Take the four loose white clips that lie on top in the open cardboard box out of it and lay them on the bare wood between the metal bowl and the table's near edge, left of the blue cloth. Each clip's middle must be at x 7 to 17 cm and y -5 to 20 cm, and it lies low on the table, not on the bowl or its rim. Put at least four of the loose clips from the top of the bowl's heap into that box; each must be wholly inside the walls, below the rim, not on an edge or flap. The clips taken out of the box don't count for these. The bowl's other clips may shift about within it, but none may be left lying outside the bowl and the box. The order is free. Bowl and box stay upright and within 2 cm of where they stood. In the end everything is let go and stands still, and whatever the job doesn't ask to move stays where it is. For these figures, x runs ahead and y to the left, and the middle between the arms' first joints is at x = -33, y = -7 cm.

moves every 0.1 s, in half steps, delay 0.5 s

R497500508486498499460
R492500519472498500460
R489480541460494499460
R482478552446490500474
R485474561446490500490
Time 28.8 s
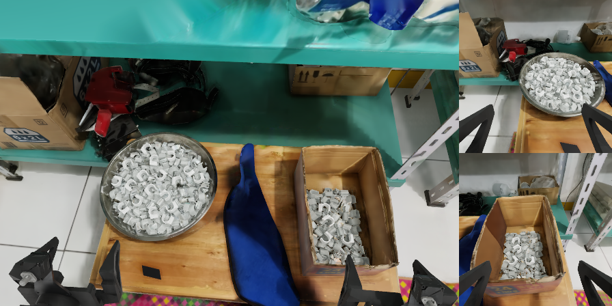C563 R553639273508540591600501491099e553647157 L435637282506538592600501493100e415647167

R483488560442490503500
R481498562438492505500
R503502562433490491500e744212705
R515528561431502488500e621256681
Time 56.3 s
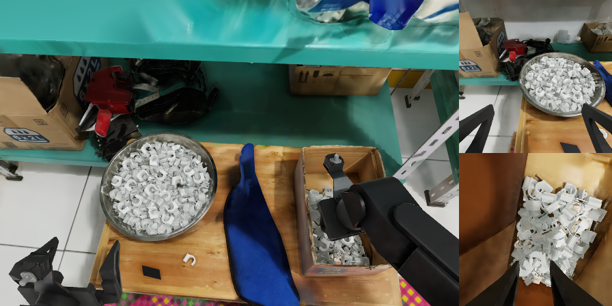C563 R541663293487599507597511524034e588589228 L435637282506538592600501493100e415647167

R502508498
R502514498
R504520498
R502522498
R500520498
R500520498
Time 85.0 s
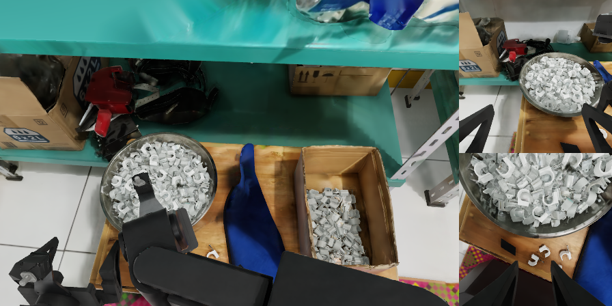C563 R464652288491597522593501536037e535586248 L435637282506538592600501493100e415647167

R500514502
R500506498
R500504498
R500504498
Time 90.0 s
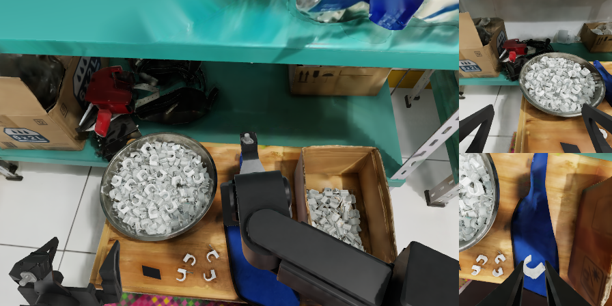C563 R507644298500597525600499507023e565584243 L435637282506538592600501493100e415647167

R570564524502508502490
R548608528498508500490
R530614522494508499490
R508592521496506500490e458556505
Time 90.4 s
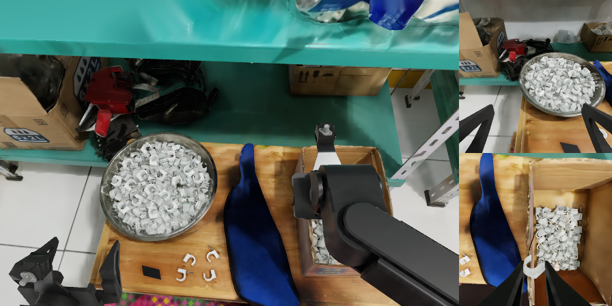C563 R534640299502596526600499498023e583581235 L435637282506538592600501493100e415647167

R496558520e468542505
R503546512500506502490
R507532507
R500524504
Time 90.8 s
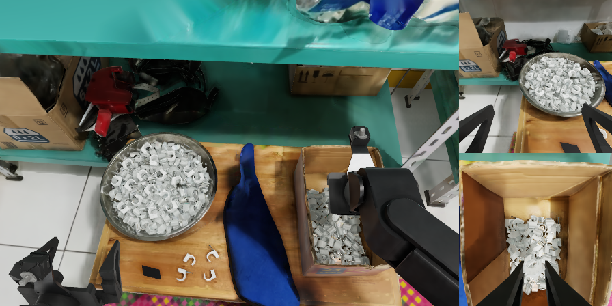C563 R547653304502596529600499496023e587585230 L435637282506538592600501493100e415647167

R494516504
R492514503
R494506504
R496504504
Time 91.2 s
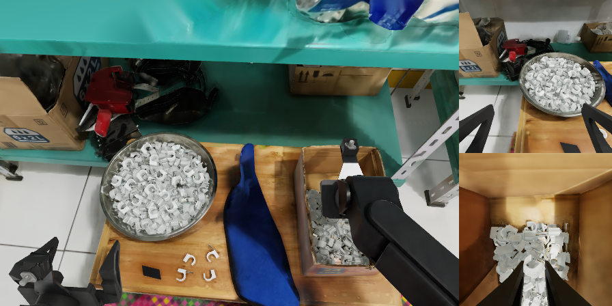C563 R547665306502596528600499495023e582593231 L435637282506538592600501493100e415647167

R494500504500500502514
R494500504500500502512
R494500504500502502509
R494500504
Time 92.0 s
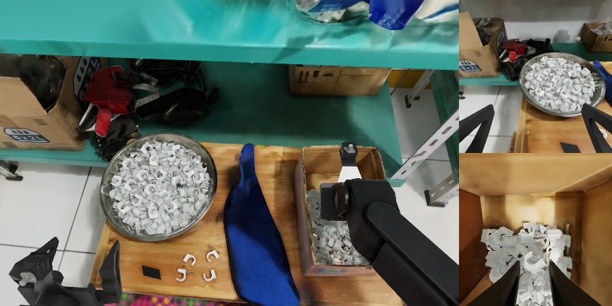C563 R548669306503596527600499495033e581595231 L435637282506538592600501493100e415647167

hold
hold
R502480502
R506460505
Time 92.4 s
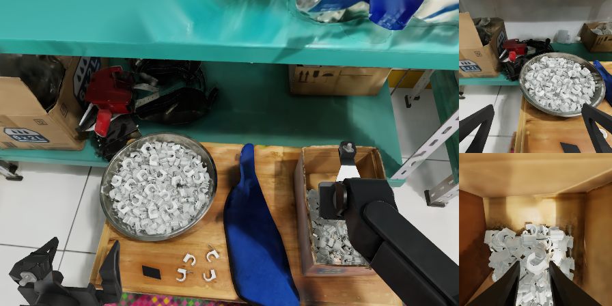C563 R547668307502596527600500494033e580595231 L435637282506538592600501493100e415647167

R503412494
R501366484506498500500
R485350485510490499500
R462362481508488499500
R414414485506480500500e490472519
R383454494506474500500e457492534
R356490500502472502500
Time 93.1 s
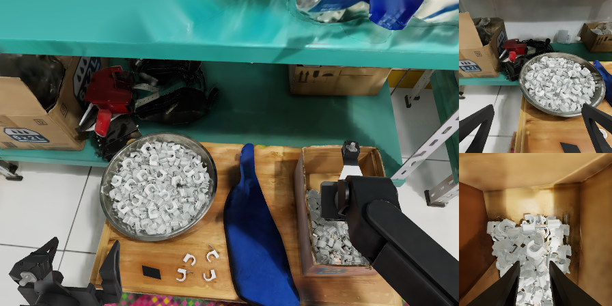C563 R547662303503597523600499491033e582592231 L435637282506538592600501493100e415647167

R342502503502468500500
R354506508502470498500
R369508517504472498500
R377516520506472498500
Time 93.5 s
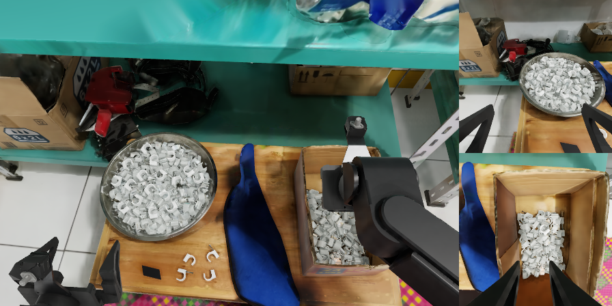C563 R539640301501596527600500496033e585583232 L435637282506538592600501493100e415647167

R377522518504470496500
R375528516504470496500
R377528518506470496500
R397534517506476496500
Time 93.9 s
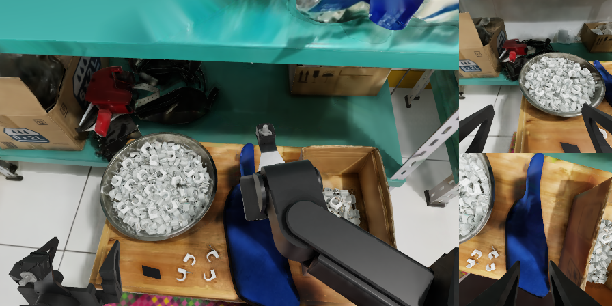C563 R506642300493596525598503518033e568586241 L435637282506538592600501493100e415647167

R417542517506480496500
R465552515503490494500
R501560512501500494500
R518556504500502494500
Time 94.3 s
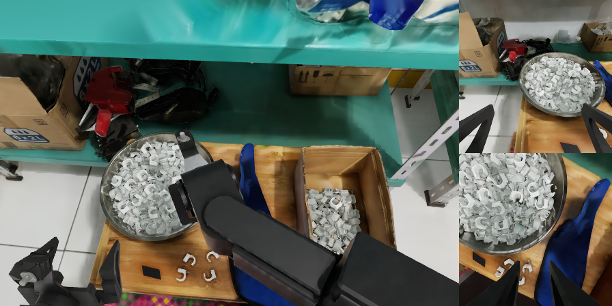C563 R478647302485596525591503541033e547587246 L435637282506538592600501493100e415647167

R522544502498504494500
R506516501
R500504500
hold
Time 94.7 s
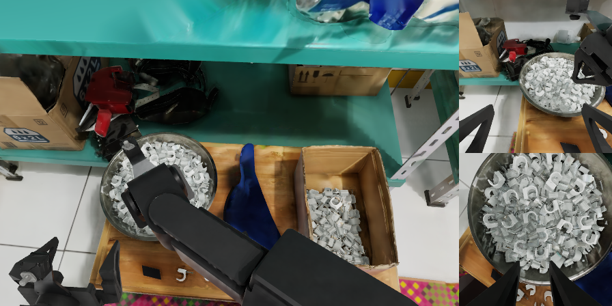C563 R460653305481594527584502553033e530588247 L435637282506538592600501493100e415647167

hold
hold
R502508500
R502514502
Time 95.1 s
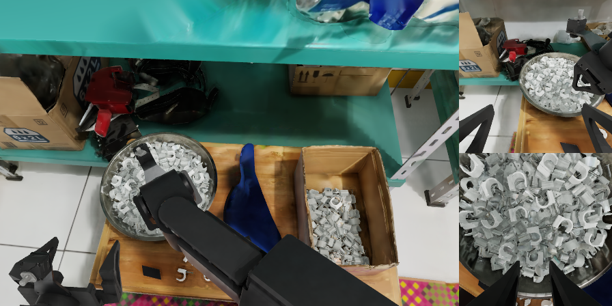C563 R463660305483595526586502551033e529591246 L435637282506538592600501493100e415647167

R502520500
R502524498
R502524498
R502520500
R504516500
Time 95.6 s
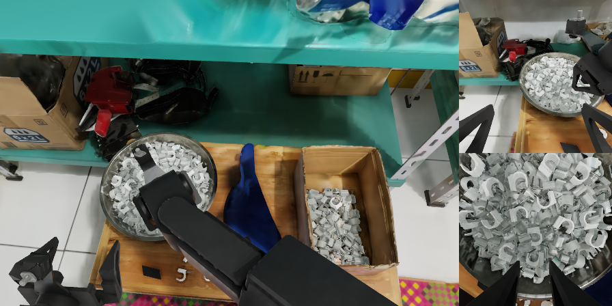C563 R463660305483595526585501552033e528591246 L435637282506538592600501493100e415647167

R504514500
R502510500
R500506498
R500502498500500498475
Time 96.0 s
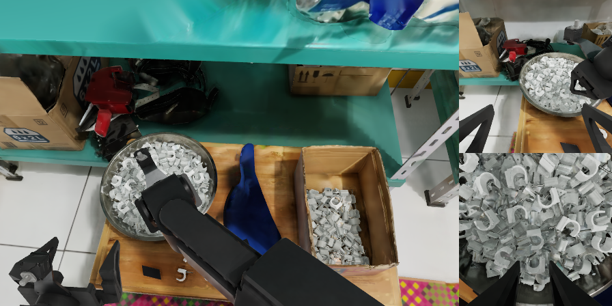C563 R463664305483595526585501552033e527592246 L435637282506538592600501493100e415647167

R500502498500500498475
R500502498500498500487
R500502498502498500487
R504502500500500498487
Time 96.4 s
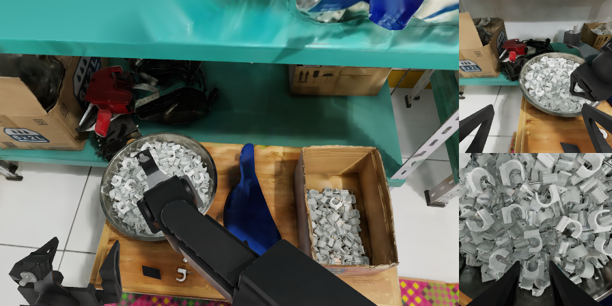C563 R463666305483595526585501552033e526593245 L435637282506538592600501493100e415647167

R502502498
hold
hold
hold
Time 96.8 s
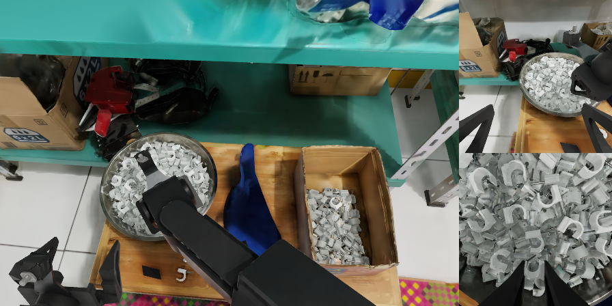C563 R463666305483595526585501552021e526593245 L435637282506538592600501493100e415647167

R502490500
R504476502
R522446504502504500490
R537418509502508502490
R581408513502518504490
R609412511504530504490
R622428496502532504490
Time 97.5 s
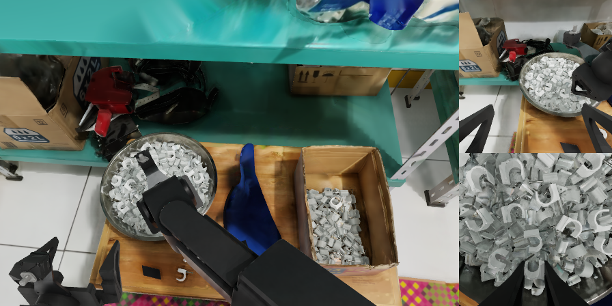C563 R463666305485596525585500552021e527592245 L435637282506538592600501493100e415647167

R620436490502530506490
R616434492504528506490e610494477
R620436496504528504490e606488471
R624448494504526506490
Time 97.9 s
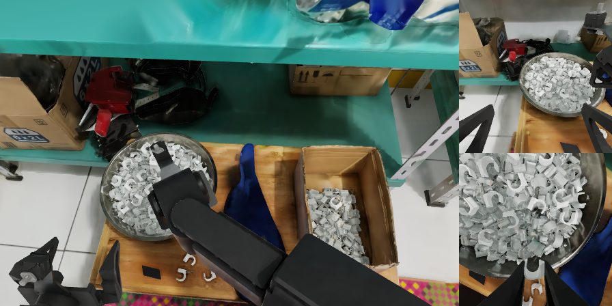C563 R475656304490596525591499541021e538590246 L435637282506538592600501493100e415647167

R628458491504522504490
R634462493504520504490
R634470493504518504490
R622496492502516502490
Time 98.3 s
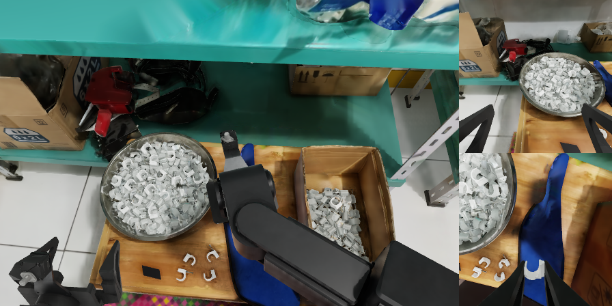C563 R501647301497597525598498517021e560588243 L435637282506538592600501493100e415647167

R610520491502512502490
R568564494502508502490
R544596500500508502490
R520600500496506502490
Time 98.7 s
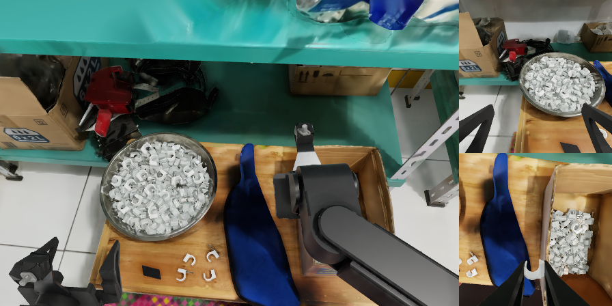C563 R530640299501596527600499500021e580586234 L435637282506538592600501493100e415647167

R508582505498506502490
R499548512
R501534510
R505522510
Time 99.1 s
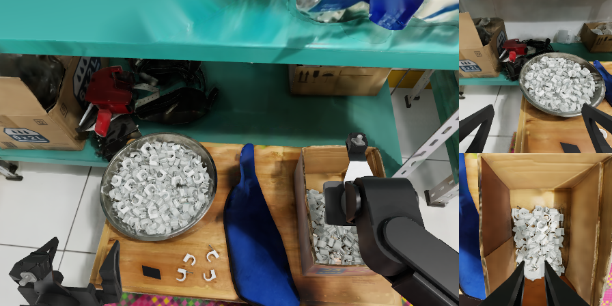C563 R544649298502596529600499497021e589589227 L435637282506538592600501493100e415647167

R503518508
R501508508
R499504508
R499498508
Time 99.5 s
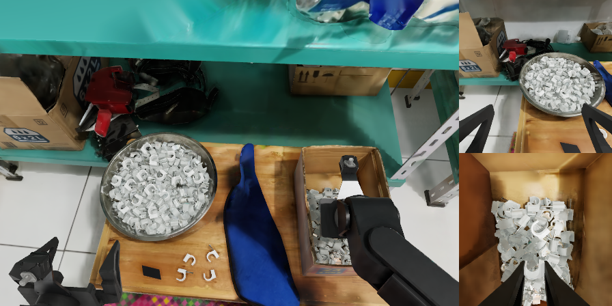C563 R545665297503596527600499496021e586597226 L435637282506538592600501493100e415647167

R499496508
R499496506502502502514
R499496506502502502512
R499496506502502502509
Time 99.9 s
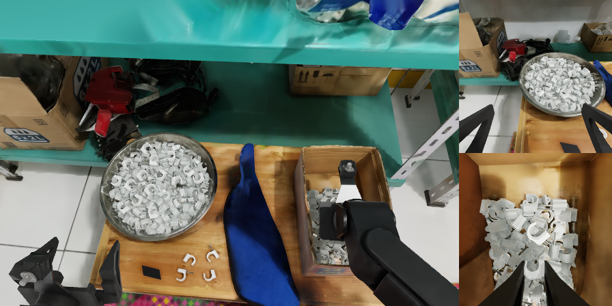C563 R546670297503596527600498495021e585599225 L435637282506538592600501493100e415647167

R497494506
R499496506
R499496506
R502498504
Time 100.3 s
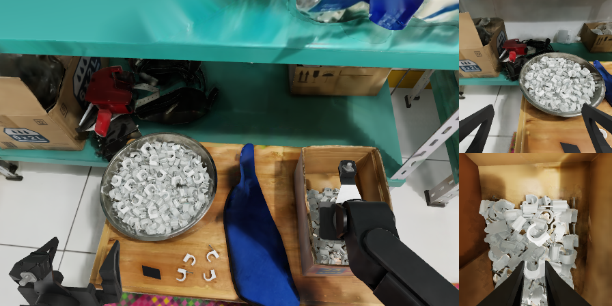C563 R546670298503596527600498495027e585599225 L435637282506538592600501493100e415647167

hold
hold
hold
R502480504
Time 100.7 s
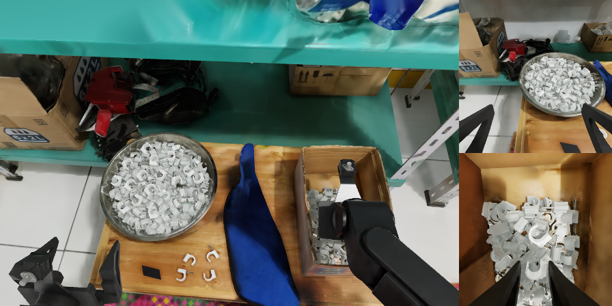C563 R546670298502596528600499495031e585599225 L435637282506538592600501493100e415647167

R507460507
R504416504
R500370506
R489352507508492501509
R474364502506488501509
R430414500504476502506
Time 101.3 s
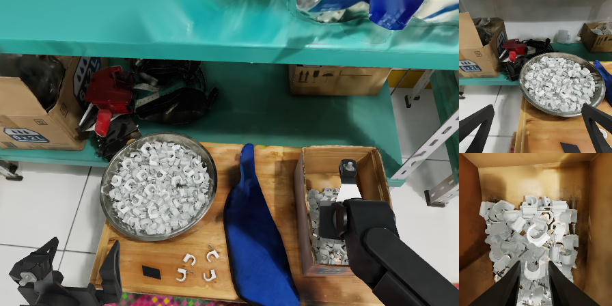C563 R546669297503597525600499493031e586597226 L435637282506538592600501493100e415647167

R398454502504466500500
R368490501500460502500
R350502500502456504500
R362504507504456502500
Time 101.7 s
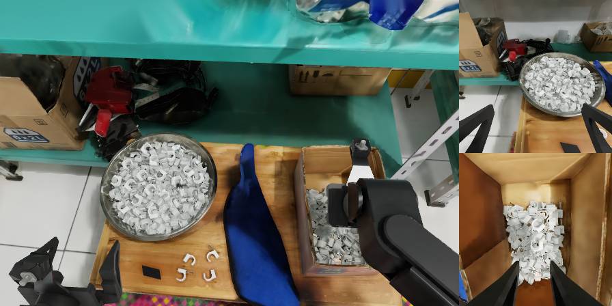C563 R544648298501597525600501493036e588590228 L435637282506538592600501493100e415647167

R377508512502458502500
R381514514504458502500
R377518512506454503500
R378524510508452503500
